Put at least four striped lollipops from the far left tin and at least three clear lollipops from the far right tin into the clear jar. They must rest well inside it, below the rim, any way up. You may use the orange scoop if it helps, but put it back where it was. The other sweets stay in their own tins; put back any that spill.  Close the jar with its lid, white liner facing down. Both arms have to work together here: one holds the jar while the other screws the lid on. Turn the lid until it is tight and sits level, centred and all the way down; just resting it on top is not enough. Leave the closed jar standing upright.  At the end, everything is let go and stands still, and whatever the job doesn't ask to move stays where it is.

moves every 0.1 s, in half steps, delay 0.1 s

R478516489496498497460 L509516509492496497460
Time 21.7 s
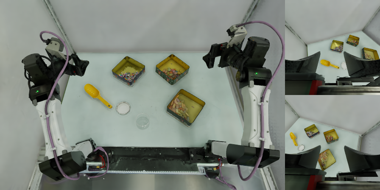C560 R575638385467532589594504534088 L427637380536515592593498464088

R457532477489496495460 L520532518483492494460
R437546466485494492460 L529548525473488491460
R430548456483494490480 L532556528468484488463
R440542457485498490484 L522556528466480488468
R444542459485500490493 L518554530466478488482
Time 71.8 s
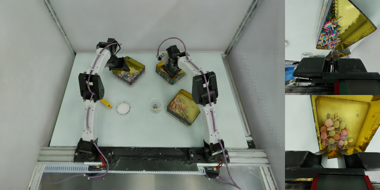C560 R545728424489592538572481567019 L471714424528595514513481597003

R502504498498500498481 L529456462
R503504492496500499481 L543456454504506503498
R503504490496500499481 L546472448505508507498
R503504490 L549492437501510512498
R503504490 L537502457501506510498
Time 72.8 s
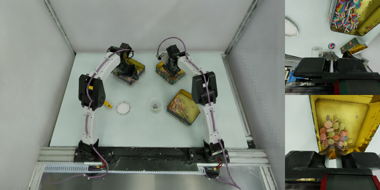C560 R545728425489592539572480567019 L487708402522597511530483594004

R502488488498500500490 L541502457505508511497
R504480487 L544508446504510514498
R504480487 L532506464503504512497
R504466487502500500490 L539506457503506512497
R504450487506502501490 L538508453503506512497
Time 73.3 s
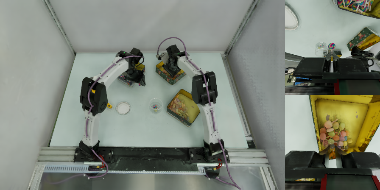C560 R545728425489592539572480567019 L497707391518598512541482590004

R505434489508502503490 L543510444504508516497
R501434494508500503490 L531508458503504512497
R498418502515500506490 L537506455503506512497
R497402506519500508490 L534508451504506514498
R497386508523500507490 L539508445504508516497
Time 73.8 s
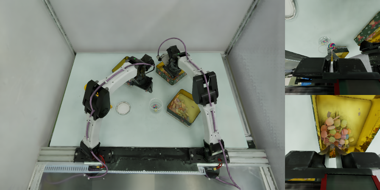C560 R546728422490593536572482567019 L507708379513598513550482585004

R496388515525500507490 L527508456504504514497
R494400517523500507490 L530520450500506516497
R494416517521500507490 L524530451499504520497
R494430517519500506490 L514550464495500523497
R494432517519500506490 L503568477489498526497
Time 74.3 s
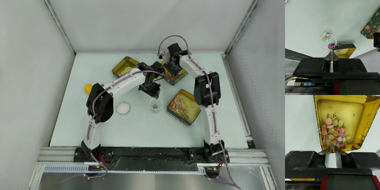C560 R546722422489592539572480566019 L515708370509599514558483579004

R494432517519500506490 L497566492489496522497
R492434517517500506490 L490576503487494522497
R494444515515500506490 L489568509490492519497
R494466513511500505490 L491558511492492515497
R496488513506500503490 L493548511494492513497
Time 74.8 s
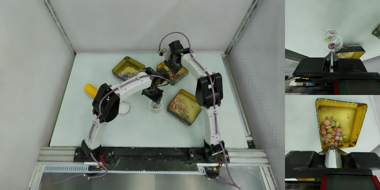C560 R546713423487589544572478565019 L517717366501600509561492579004

R495500511 L493546511494494513497
R497504508 L493542511496494513497
R497504508 L495544511496494513498
R499506506 L493546509494494513497
R499506504 L495544511494494513497
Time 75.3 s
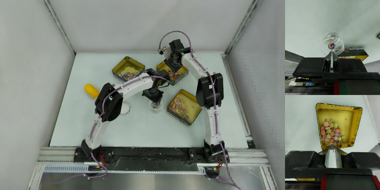C560 R545713424487588546573477565019 L517721366499600508561495579004

R498506502 L495544511494494513498
R498506502 L493540509493494511497
R498506502 L489534505495494511497
R498506500 L489530505495494511497
R500508500 L489528505495494511497
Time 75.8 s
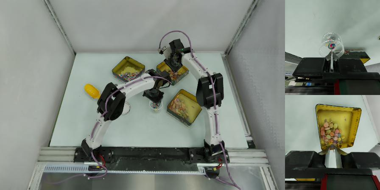C560 R545712424487587547573476564019 L517724367497600506561497579004

R500510498 L489528505495494511497
R500510498 L489528505495494511497
R500510498 L489528505495494511497
R500508498 L488526503495494509497
R500504498 L490516503497496506497
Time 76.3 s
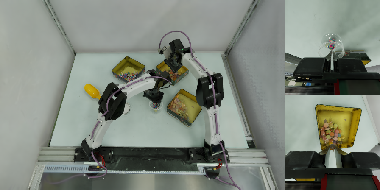C560 R545713424487588546573477565019 L517726367495600505561499580004

L492502503
L497494504
L499496504
L500496502
hold
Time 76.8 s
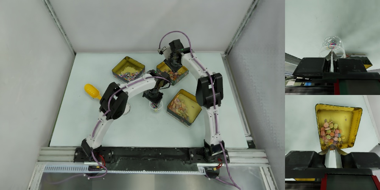C560 R545713424487588546573477565019 L516727367492600504559501581004

hold
hold
L502498500502500500528
L502498500502500500528
L502498500500500500525
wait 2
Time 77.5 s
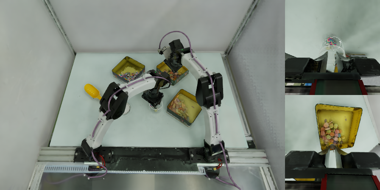C560 R545713424487588546573477565019 L516727367492600504559501581030

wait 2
L500472498505500493500
L500442498511500489500
L500438498510500487500
R492490485 L496414500516500484500
R484480472 L494402501518502482500
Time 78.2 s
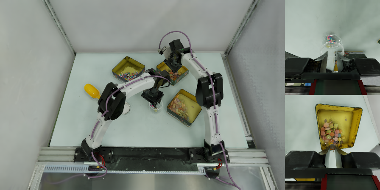C560 R545713424487588546573477565019 L516720368497600508559495581031

R481476464 L488414500516502484500
R473472445500502502490 L461432507515506490500
R463466428503502506490 L433454512516510496500
R456464419505504507490 L412470519514512500500
R452462425509506511490 L405480528517516504500
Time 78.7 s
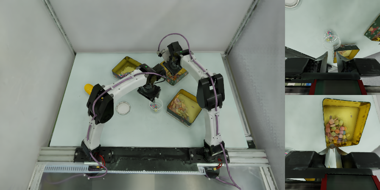C560 R542713416486589543574481565019 L510709368502599514558487580031

R449468434514508512490 L409482532519520504500
R452478436514508514490 L411488531519524504500
R464484454511508511490 L436494522515522504500
R464484454513508510490 L437494528515522504500
R462482454514510512490 L436494532517524504500
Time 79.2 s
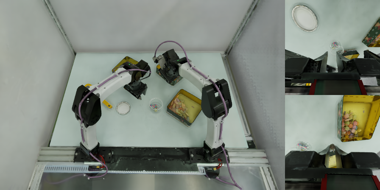C560 R533710402481587545577485562019 L492706373500598521564484575031

R460488439512510513490 L420498536517524506500
R466484452511508511490 L432494533517520506500
R464482454514508512490 L441490546519522506500
R466484452514510512490 L449492557519526508500
R462492436512510513490 L442498570519528510500
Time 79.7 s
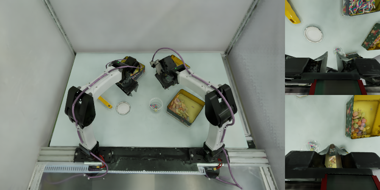C560 R527710392477585547579489560019 L480706378498597525569483570031

R465488450511508511490 L451498561517522508500
R466488456511508511490 L465498573519524508500
R468492458511510511490 L482498585519526510500
R469500445511512511490 L487498604519526510500
R474498455511508509490 L487500592517520508500
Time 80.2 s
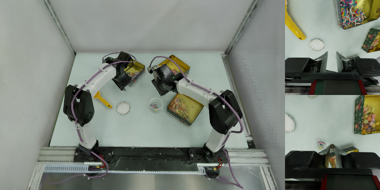C560 R521711381474583549582492557019 L472705388497595532577482562031

R477498465509508507490 L493502590517520508500
R481500476509510507490 L501500591517520510500
R482510472507510505490 L510496608519522510500
R486512469506508501490 L508498592517518508500
R492516481506506499490 L503502588513516508500
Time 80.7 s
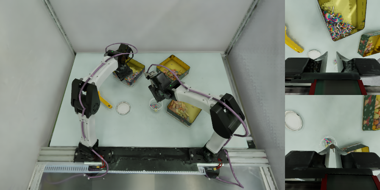C560 R515713372472583549583496555019 L472705406496592539583481553031

R497518492506506497490 L503502588513516508500
R500526498503506496490 L507496604515518510500
R501528496501504494490 L504504580511516511500
R503540496499502490490 L504518566507516511500
R505550495497502488490 L505524552505514509500
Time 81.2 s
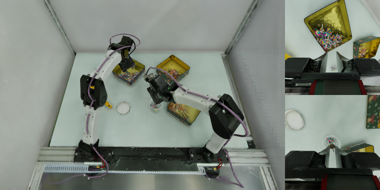C560 R514715371473583549584496553019 L474706421496589545587480546031

R506552497497502488490 L507520556507512509500
R504546498499502488490 L506520552507510507500
R504540500499500490490 L507522537505508507500
R504536500501500490490 L505524526503508506500
R502532500501500492490 L506524517502506504500
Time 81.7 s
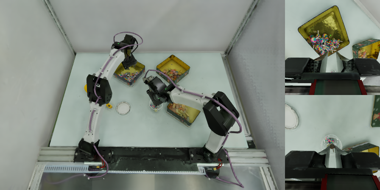C560 R515721371476586546584495553019 L476709428496588547589481542031

R502530500501500492490 L508522515504506503500
R502528500501500492490 L512520517504506501500
R502526500501500492490 L514522518506506501500
R500526502501500492490 L515526520506506501500
R500522502503500494490 L515526520506506501500
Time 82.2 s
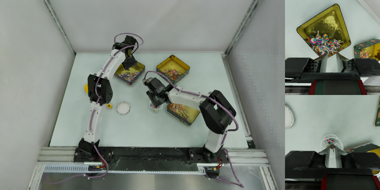C560 R515724370479587544584494553019 L476711428495588546589483542031

R498516502503500494490 L512524519504504501500
R499510504505500495490 L510524517504504503500
R499508504505500495490 L510520515504504501500
R499506504505500495490 L510510517506504501500
R499506504505500495490 L510504517508504501500
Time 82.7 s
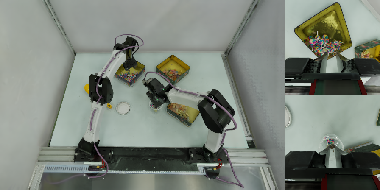C560 R515726370480588543584493553019 L476714429494589546589484543031

R498506502 L510504517508504501500
R498504502 L510504515506504501500
L509506509504504501500
L504508503
L502504502
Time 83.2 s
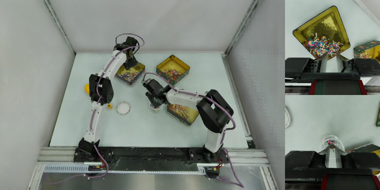C560 R515726371481587545584491553019 L478714431495587549589482541031

R502502498
R502502498 L498504496
R502502498 L498504496
R502502498 L498504496
R502502498 L498502496
R502502498 L498504496
R502502498 L498504496
R502502498 L498502496
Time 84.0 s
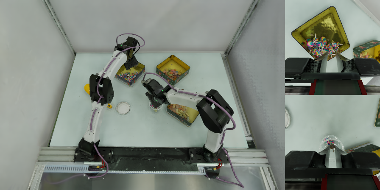C560 R515726371481587546584490553019 L478714431495587549590482540031

R502502498
R502502498
R502502498
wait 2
R502502498
hold
R502502498498500500514 L500504500
R502502498498500500510 L500512500498500500500
R502472498505500507509 L498516500
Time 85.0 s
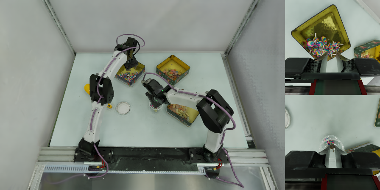C560 R515726371481587546584490553024 L477715431495587548590483541031

R502442498512500513500 L500516504498500500500
R502438498512500513500 L500516504
R501406510519502520500 L503514506
R504392518521506524500 L503516506498500500500
R508400517519508522500 L503516506
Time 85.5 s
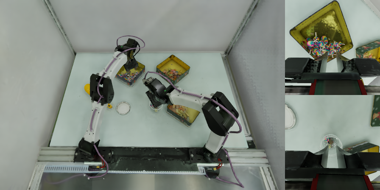C560 R515718371476583550585492553029 L477717430494588547590485541031

R523418537512518519500 L503520506
R539440558506528515500 L503516508
R542458565501534512500 L505510507500500498500
R542460577500538512500 L505512507
R536468580498540512500 L505516507
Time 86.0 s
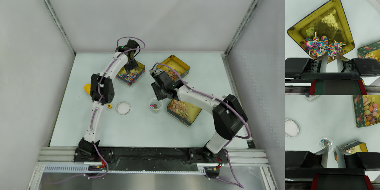C560 R521710378477579556591496542029 L477720430493589545590486541031

R536478574495536509500 L505516509500500500500
R542482575493540509500 L507516509
R546480577493542507500 L507518509498500500500
R541478571495538509500 L505512509
R545478573495540507500 L505506511
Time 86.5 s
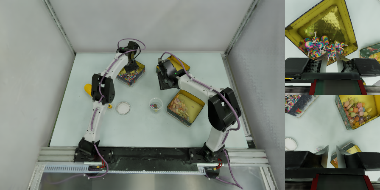C560 R528709392487582556598501521029 L477723430493590543590487541031

R550480574495542507500 L503502508
R545480571497540504500 L505502507
R550480574497544504500 L505504507
R555482572495544505500 L505508507500500498500
R551480566495542505500 L503510508
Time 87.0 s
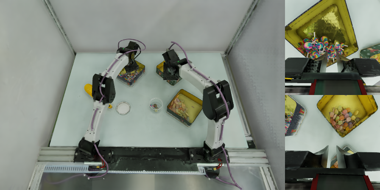C560 R535709406496584554600505499029 L477724430493590543590488541031

R557482569494544503500 L503512510
R559486567492544503500 L507514507
R554484564492542501500 L507512507
R554496558492538501500 L507514505
R552504544492532499500 L507514505500502500500
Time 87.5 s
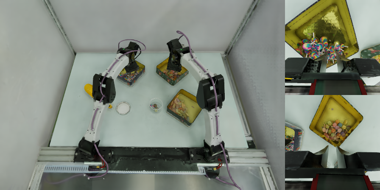C560 R544708423507586551596508475029 L477725430493590543590488541031

R546508532494528499500 L507516505
R537504524496522499500 L505516505
R531502518498516498500 L503516506498500500500
R524500515502512498500 L503516506
R522500515504510498500 L503516506
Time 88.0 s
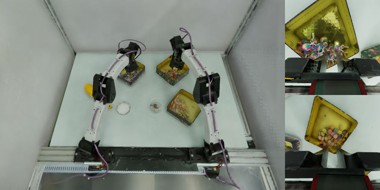C560 R549712428511588546594507465029 L478727431493590543590488541031

R522500515504508498500 L502512502
R520504518504508498500 L502506502
R521508520504508498500 L502506502
R519506522506508499500 L502506502
R517498524508506499500 L502506502
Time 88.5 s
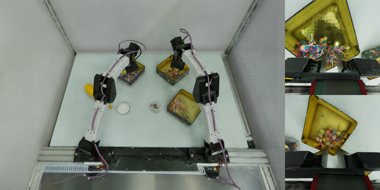C560 R550716428512589544593505464029 L478728431492590543590488541031

R515488522510506499500 L502506500
R513488521508506499500
R510488517508504499500
R510488517508504499500
R510486517508504499500
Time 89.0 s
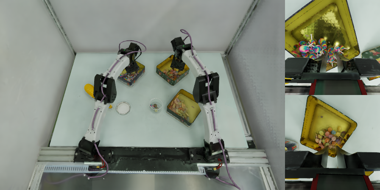C560 R551717429512589544593505464029 L478728431492590542590488541031

R510484517508504499500
R510486515508504499500
R508486513506504499500
R505488509506504499500
R501490506
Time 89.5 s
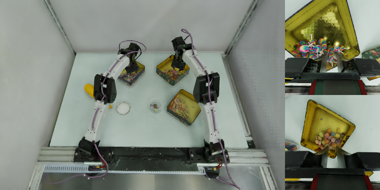C560 R552716430513588546592506462029 L478728431492590542590488541031

R500496500
hold
hold
hold
R498498496
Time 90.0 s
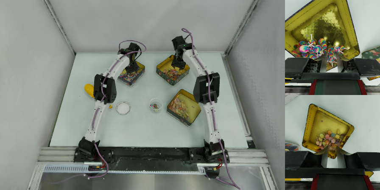C560 R552715431514587547592506461029 L478728431492590542590488541031

hold
hold
R500508498498500500500 L500502500498500500469
R502520498496500499500 L500502500498500500469
R504530500494500499500 L500500500500500498480
R504540498492500499500 L502500500500500498480
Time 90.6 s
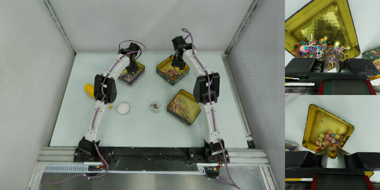C560 R552715431514587547592506461029 L478728431492591542590489541021

R504546500490500497500 L502500500500502498480
R504552500490500497500
R502550500490500497500 L502486504504500498490
R504542500492500499500 L505470507508500497490
R502534500494500499500 L503450508512500497490
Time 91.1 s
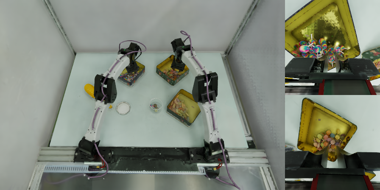C560 R552721431515589543592504461029 L478728431492591542590489541021

R502530502 L503432506513500494490
R502528502 L503426506515500494490
R502532502494500499500 L503414506515500492490
R502534500494500499500 L503404508517500494490
R502534500492500499500 L501398510519500494490
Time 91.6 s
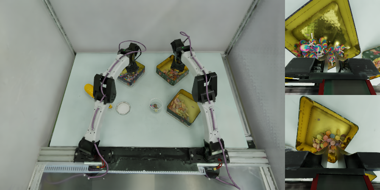C560 R552723431515589543592503461029 L478728430493591542590488541021

R502528500494500499500 L501398508519500494490
R502520500 L499400508519500494490
R502518498 L499404508517500494490
R502516498 L501416508515500494490
R502522498 L501426508513500494490
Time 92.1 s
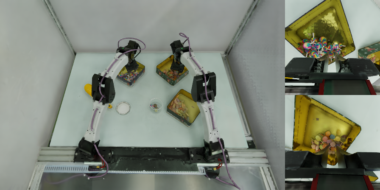C560 R552725431515590541592503461029 L478722430494589545590486541021

R502528498494500499500 L501430506514500496490
R502528498494500499500 L501430506514500496490
R502528498494500499500 L501430506514500496490
R502524498494500499500 L499430506514500496490
R502516500 L499430506514498496490
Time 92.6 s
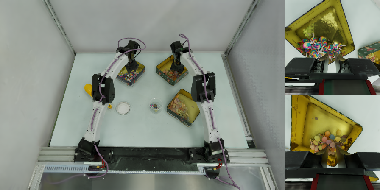C560 R552727431515590540592502461029 L478722430494589544590485541021

R502512498 L499430506514500496490
R503508496 L499430506514500496490
R503504492 L499434506514500496490
R503502494 L499448504510500497490
R501502496 L498474502
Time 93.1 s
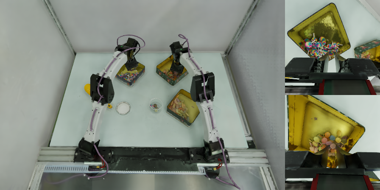C560 R552729431516591540592501461029 L478715431496587549590482540021

hold
L500518500
L500518500
L500518500
L500518502
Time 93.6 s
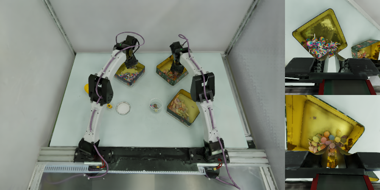C560 R553729431516591539592501461029 L478711431497586551590480539021

L500518502
L500516502
L500514502
L500506502
hold
L500492504
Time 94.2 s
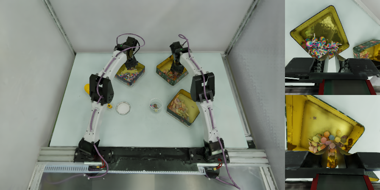C560 R553729431516591539592501461029 L478714431496587549590482540021

L500492502
L500496502
hold
hold
R500500500500498500471 L513484476
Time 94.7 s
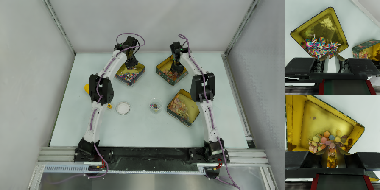C560 R553729431516591539592501461029 L478713431497587550590481539021

R500500500500500500471 L527470454
R500500500500498500480 L523470455
R498500500500498500480 L535458441502498500490
R498500500500498500480 L542448436506496497490
L539456425504494498490
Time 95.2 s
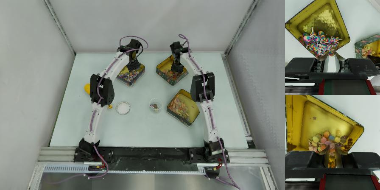C560 R553729431516591539592501461021 L483714423495589546592485537021

L545462422505492495490
L549468423505492495490
L547472428505490495490
R498490500502500502490 L545476428505490495490
R498482500 L543478426505490495490
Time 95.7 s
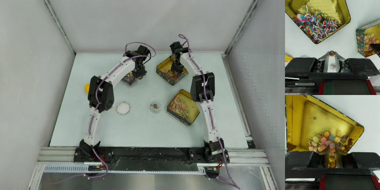C560 R553729431516591539592501461021 L493712407495590543592487536021

R500474500504500501490 L541478422505490495490
R500458500508500503490 L543476424505490493490
R500442500510500503490 L543476424505490493490
R500428500513500504490 L541480424503490494490
R500410500517500504490 L539484423501490496490
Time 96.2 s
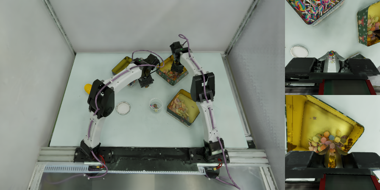C560 R553728431516591539592501461021 L501712393496591542592488536021

R500398500519500506490 L536486419502490498490
R500394498519500506490 L534488415500490498490
R500416498515500504490 L529496412498490502490
R501440496510500503490 L527502412496490502490
R501460494506500501490 L512502436497488504490
